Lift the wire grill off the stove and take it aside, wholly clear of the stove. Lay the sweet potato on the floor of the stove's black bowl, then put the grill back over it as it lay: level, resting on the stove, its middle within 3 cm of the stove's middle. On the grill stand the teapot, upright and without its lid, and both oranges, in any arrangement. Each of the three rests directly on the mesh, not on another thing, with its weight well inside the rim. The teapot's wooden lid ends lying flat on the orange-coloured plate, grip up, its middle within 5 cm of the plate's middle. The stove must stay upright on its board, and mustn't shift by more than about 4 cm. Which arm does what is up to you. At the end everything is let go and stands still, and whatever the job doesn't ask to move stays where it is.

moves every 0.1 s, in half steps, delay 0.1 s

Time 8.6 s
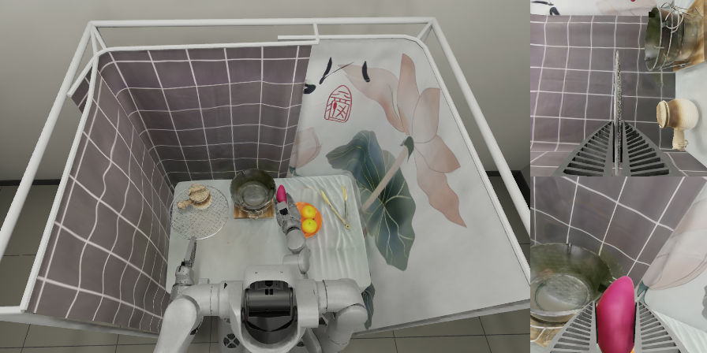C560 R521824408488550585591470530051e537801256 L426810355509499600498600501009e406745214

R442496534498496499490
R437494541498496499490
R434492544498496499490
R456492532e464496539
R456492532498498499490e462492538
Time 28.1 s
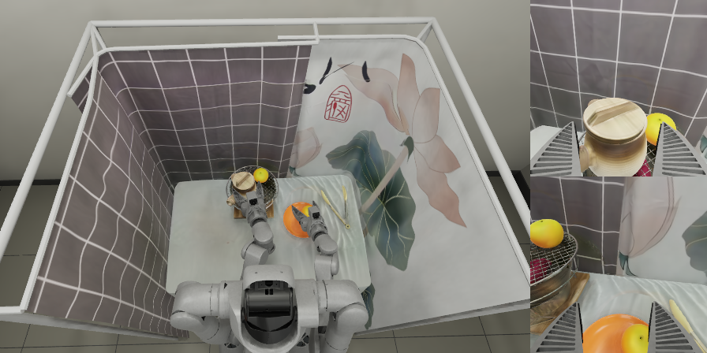C560 R548838404484554583598499520094e540800253 L480808416479541589597500523109e459807276

R536562476497506501500e515490469 L499476487501540503491
R535556480500506500500e522492473 L498476488501538503494
R524538484 L499484491499524502500
R518532484 L492492494499522502494
R521530485498504499500 L487496495500526500494
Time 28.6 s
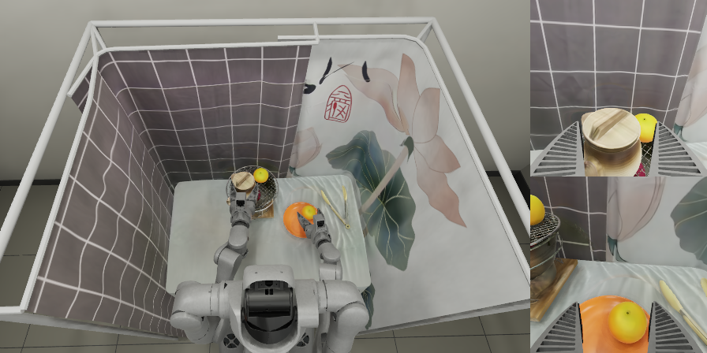C560 R555850400487554583599499516094e541798248 L479803414505539592600501494097e440808275

R521534485 L482496492501524503500
R515526489e515498489 L487500490501524503495
R512518492e520500489 L488504488499524502495
R512514492 L489502491500520500500
R510512491500502500500 L494500493500516500500
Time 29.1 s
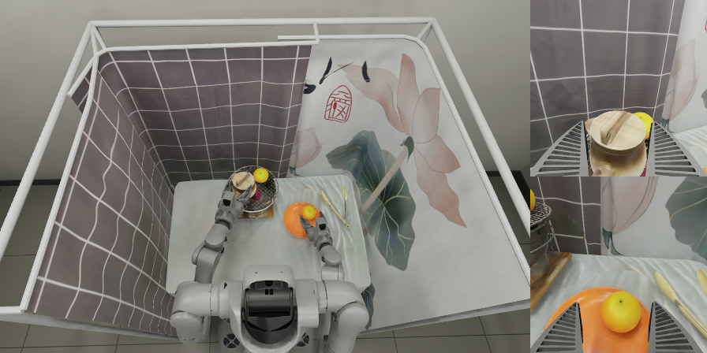C560 R558855398489554583599499514094e544798246 L474800413524538589596501473087e424805273

R508510492 L499504493500510500500
R507510494 L498506495497508501500
R509510493e512500492 L498506495497508501500
R509512493e514498493 L497506497498510499500
R512514492 L498506495498510499500e462482493
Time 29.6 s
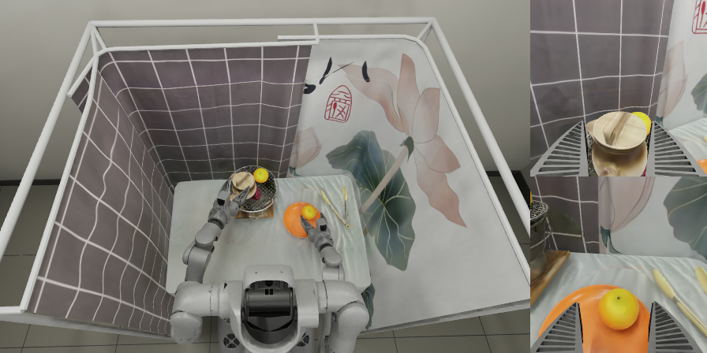C560 R559857398489554583599500513094e544798245 L472799413531537588594502466087e418803272

R508510492 L498506495500506500500e467486495
R505506493 L497508497
R504504495 L502510496
R503504497 L501508498
R503504497 L501508498
